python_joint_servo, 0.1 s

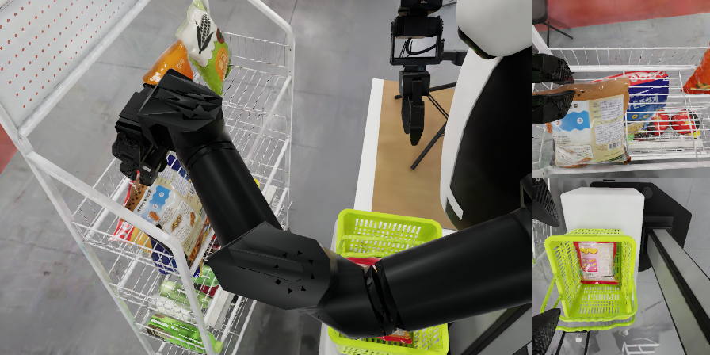R joints -36 -106 81 -142 61 -34 11, 73 -227 130, -12 53 -84, 3 85 53, 96. L joints -73 17 -70 -76 -22 41 -72, 617 -4 206, 32 -23 -92, -89 24 -37, 7. Camera 302 509 923, 8 -60 -79, -99 -13 0
right.servo_j([-0.621, -1.847, 1.414, -2.479, 1.062, -0.596, 0.190])
right.gripper.move(0.096)
left.servo_j([-1.266, 0.296, -1.224, -1.330, -0.386, 0.720, -1.252])
left.gripper.move(0.007)

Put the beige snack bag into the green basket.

left.servo_j([-1.289, 0.250, -1.234, -1.253, -0.366, 0.742, -1.308])
left.gripper.move(0.048)
